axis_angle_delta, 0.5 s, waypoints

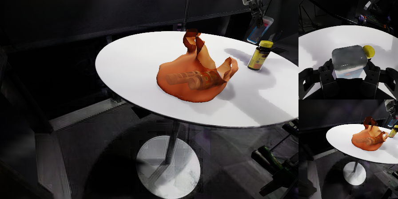R 572 -192 146, -65 5 -76, -20 95 24, 58. Camera 264 528 261, 66 -42 -62, -52 -85 3

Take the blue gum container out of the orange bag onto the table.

position: -7.6 -4.4 -5.6; rotation: -0.51 0.42 -0.75 27.5; gripper: 1.8
